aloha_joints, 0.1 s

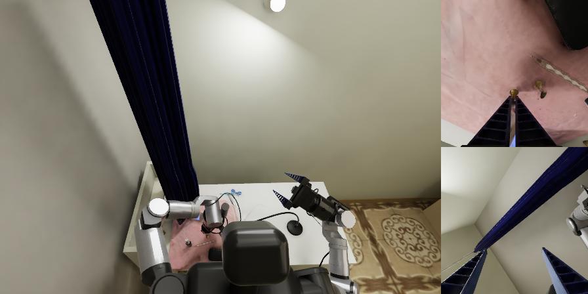R joints -12 -34 -25 -105 -141 65 -22, 383 -204 437, 44 81 38, -55 58 -60, 84. L joints 89 177 83 -98 76 64 143, 376 98 27, 9 5 -99, -69 72 -3, 8. Camera -96 56 1184, 68 -2 -73, -5 -100 -1
[1.548, 3.087, 1.453, -1.715, 1.329, 1.122, 2.500, 0.08, -0.212, -0.591, -0.428, -1.832, -2.455, 1.135, -0.380, 0.81]

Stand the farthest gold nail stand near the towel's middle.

[1.550, 3.088, 1.451, -1.714, 1.327, 1.120, 2.500, 0.25, -0.212, -0.591, -0.428, -1.832, -2.455, 1.135, -0.380, 0.82]
